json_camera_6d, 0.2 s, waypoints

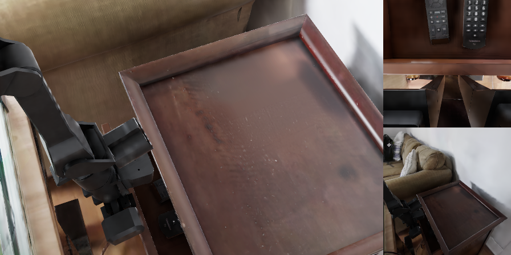R -126 136 876, 20 44 87, 38 79 -49, 22. Camera 1013, 0 -53 -85
{"arm": {"position": [-0.126, 0.136, 0.876], "rotation": [0.903, -0.429, 0.010, 0.379, 0.788, -0.485], "gripper": 0.022}}

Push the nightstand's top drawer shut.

{"arm": {"position": [-0.111, 0.131, 0.879], "rotation": [0.882, -0.467, -0.066, 0.380, 0.786, -0.488], "gripper": 0.022}}
